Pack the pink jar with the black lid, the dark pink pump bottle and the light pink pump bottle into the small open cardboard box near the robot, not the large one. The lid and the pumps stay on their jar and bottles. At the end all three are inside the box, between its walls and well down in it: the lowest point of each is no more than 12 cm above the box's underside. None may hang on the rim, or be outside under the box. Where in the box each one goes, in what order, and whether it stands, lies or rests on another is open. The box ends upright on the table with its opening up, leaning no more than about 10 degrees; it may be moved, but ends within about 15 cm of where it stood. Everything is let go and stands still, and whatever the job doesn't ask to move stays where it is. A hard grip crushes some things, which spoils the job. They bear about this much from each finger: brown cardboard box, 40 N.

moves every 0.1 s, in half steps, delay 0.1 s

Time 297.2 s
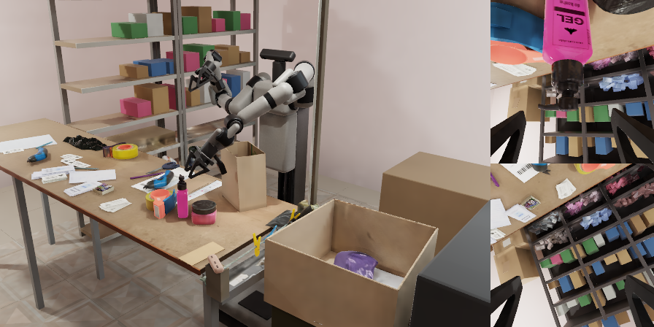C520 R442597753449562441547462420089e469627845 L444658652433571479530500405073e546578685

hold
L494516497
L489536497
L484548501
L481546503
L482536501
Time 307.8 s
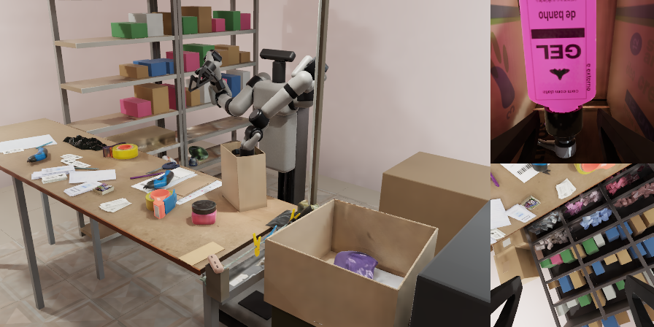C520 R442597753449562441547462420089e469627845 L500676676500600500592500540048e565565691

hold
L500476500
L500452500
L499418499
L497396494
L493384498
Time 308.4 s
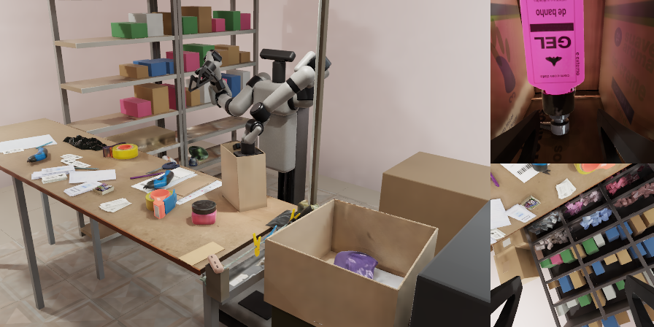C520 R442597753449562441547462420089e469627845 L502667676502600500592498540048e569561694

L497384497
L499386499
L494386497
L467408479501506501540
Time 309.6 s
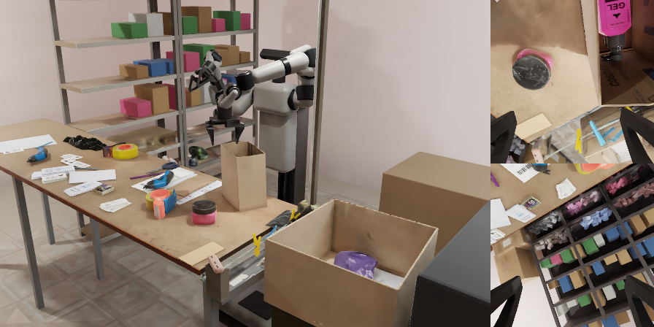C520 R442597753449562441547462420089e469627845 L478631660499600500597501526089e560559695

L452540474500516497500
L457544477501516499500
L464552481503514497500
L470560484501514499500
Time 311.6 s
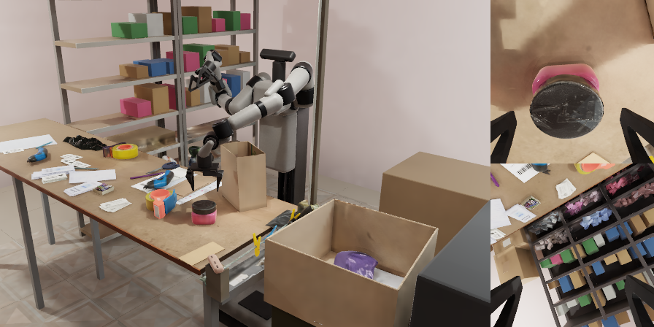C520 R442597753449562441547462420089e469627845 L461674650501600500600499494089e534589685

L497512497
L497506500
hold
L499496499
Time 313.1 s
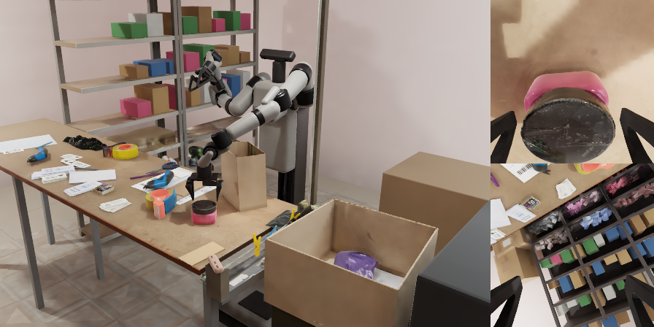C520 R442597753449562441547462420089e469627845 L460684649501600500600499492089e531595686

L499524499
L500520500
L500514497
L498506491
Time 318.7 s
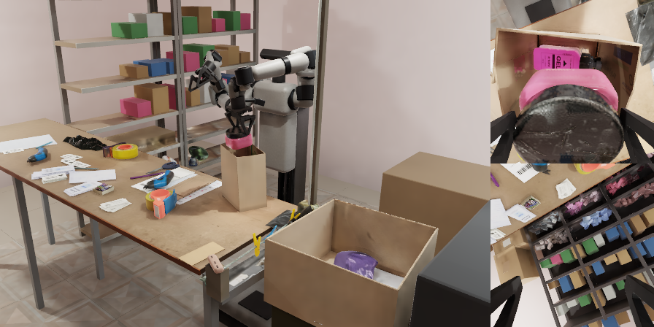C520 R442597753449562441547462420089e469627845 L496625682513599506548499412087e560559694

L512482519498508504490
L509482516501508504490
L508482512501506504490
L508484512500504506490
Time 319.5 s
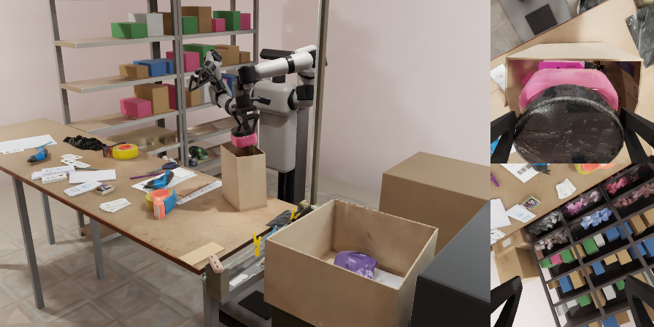C520 R442597753449562441547462420089e469627845 L501625687514599505540499408087e565558695

L498482504
L496482501
L496484501
L496484501
L496484501
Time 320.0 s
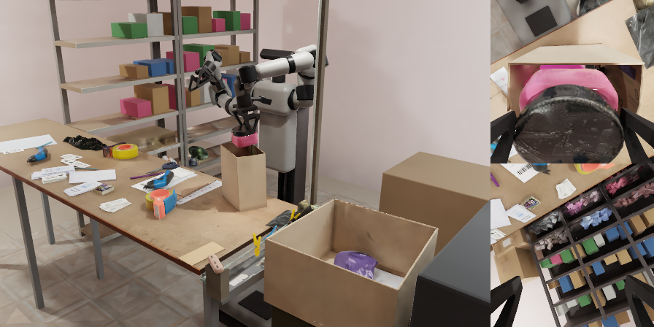C520 R442597753449562441547462420089e469627845 L502625688514599505539499408087e566558695

L496488501
L499494501
hold
hold
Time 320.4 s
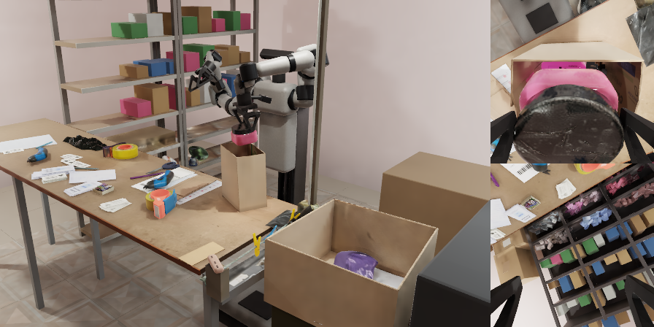C520 R442597753449562441547462420089e469627845 L501623688512599505540500408087e567558695

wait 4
L497526500
L496552501501498499490
L500576503504496499490
L504582499
L503574500
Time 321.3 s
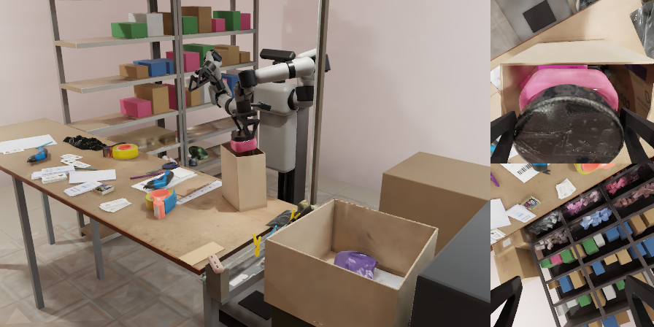C520 R442597753449562441547462420089e469627845 L501633688511599504539499408087e568563690

L501576501
L500574503
L501562504
L503552503
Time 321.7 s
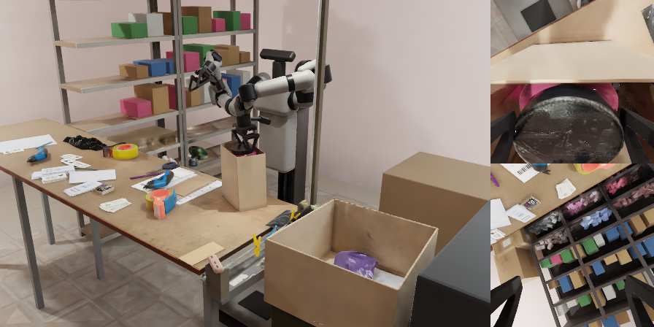C520 R442597753449562441547462420089e469627845 L501646688511599504539499408087e568571685

L500542503
L500536503
L500532503
L500526503
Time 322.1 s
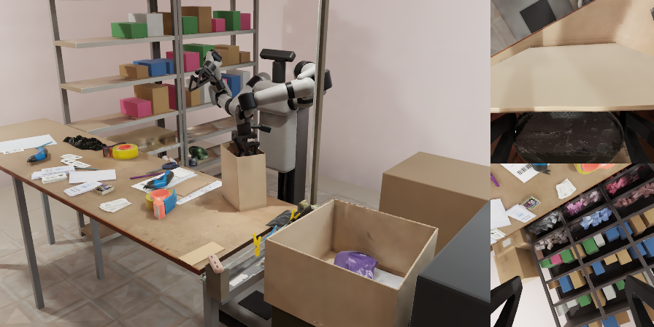C520 R442597753449562441547462420089e469627845 L501654688511599504539500408087e568575682

L498522504
L498516504
L500518503
L498518504
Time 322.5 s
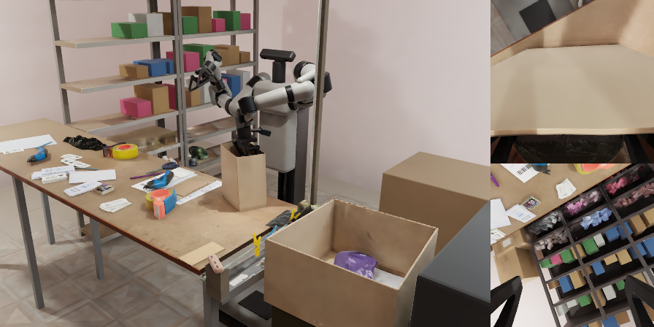C520 R442597753449562441547462420089e469627845 L501657688511599504539500408087e568577681

L498520504
L500518503
L498512504501498499514
L498506504
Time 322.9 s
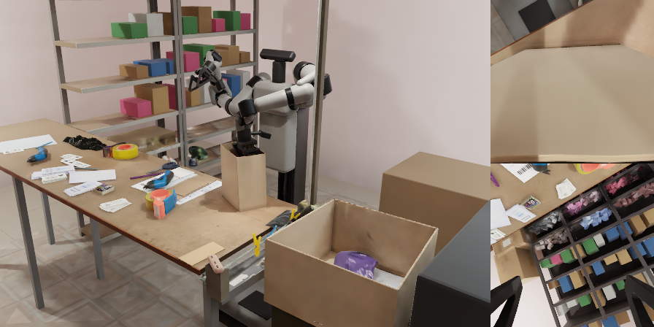C520 R442597753449562441547462420089e469627845 L501660688512599504539500408087e568579680

L500506503
L500506503
L501506501
L501506501
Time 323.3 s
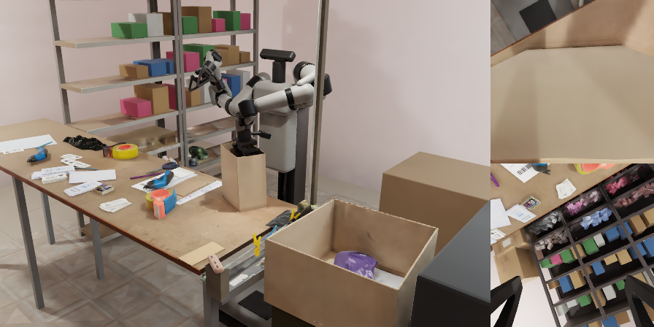C520 R442597753449562441547462420089e469627845 L501660688511599505539500408089e568579680

L501504501
hold
hold
hold
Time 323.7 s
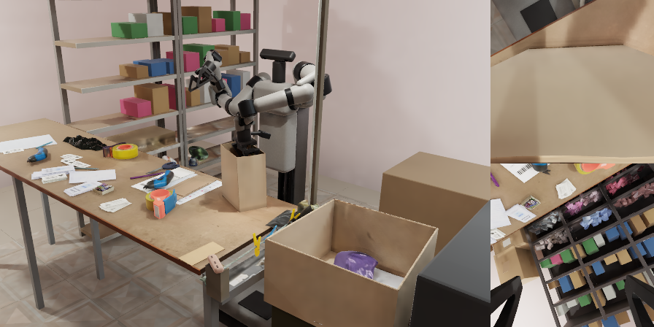C520 R442597753449562441547462420089e469627845 L501660688511599505540500408089e568579680

hold
L501478499
L501454499
L499422496
L502404496
L500400494
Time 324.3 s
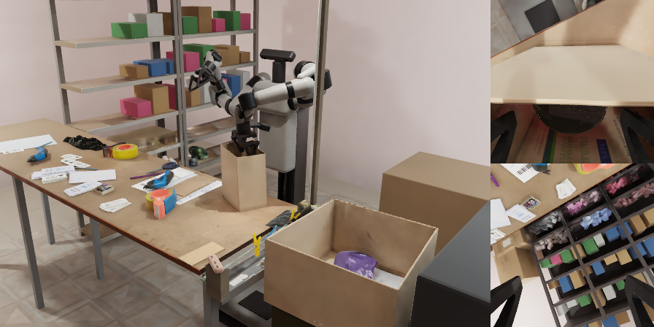C520 R442597753449562441547462420089e469627845 L500650689511599507542502409089e568573683

L500404497
L500420497
L501434499
L503456497
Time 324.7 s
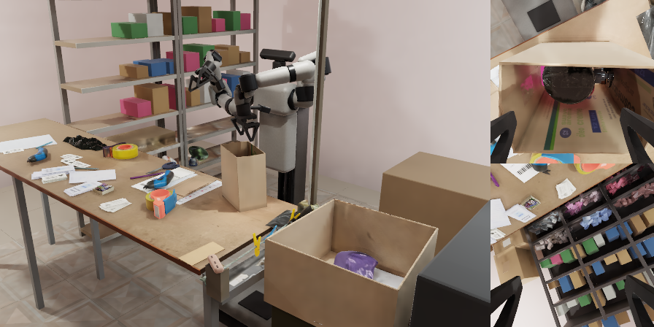C520 R442597753449562441547462420089e469627845 L500632688511599506542501409089e568563690

L501468499
L503484500
L503494500
hold
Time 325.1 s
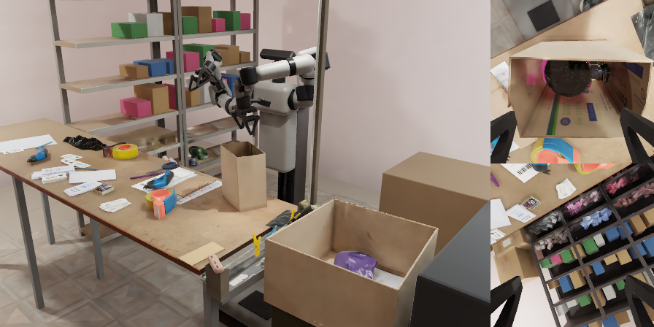C520 R442597753449562441547462420089e469627845 L500627688511599506542501409089e567560693

hold
hold
hold
hold
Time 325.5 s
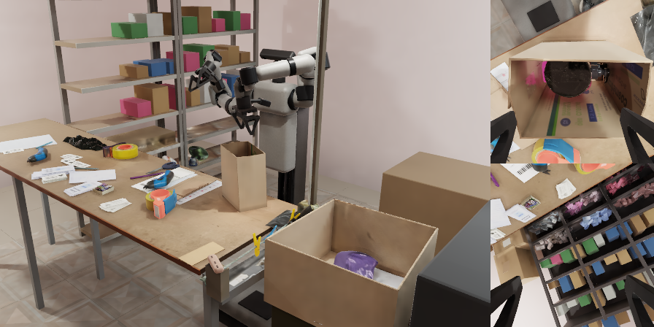C520 R442597753449562441547462420089e469627845 L500627688511599506541501409089e567560693

hold
hold
hold
hold
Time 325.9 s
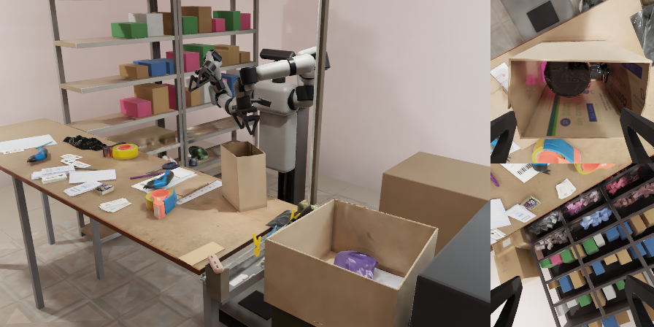C520 R442597753449562441547462420089e469627845 L500627688511599505541500409089e567560693

hold
hold
hold
hold
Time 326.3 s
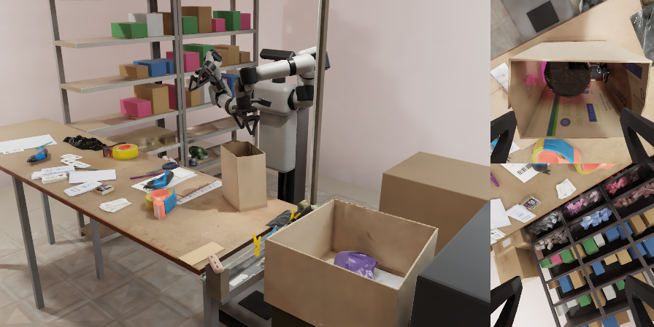C520 R442597753449562441547462420089e469627845 L500627688511599505541500409089e567560693

hold
hold
hold
hold
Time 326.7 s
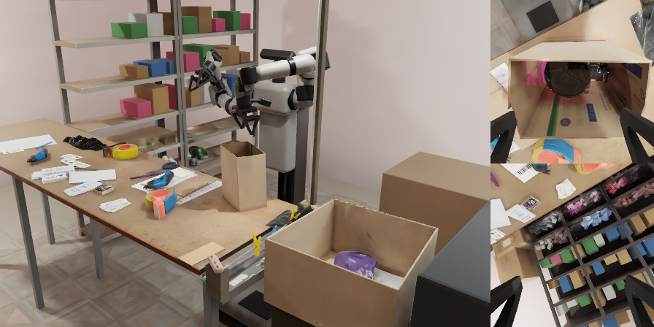C520 R442597753449562441547462420089e469627845 L500627688511599505541500409089e567560693

done
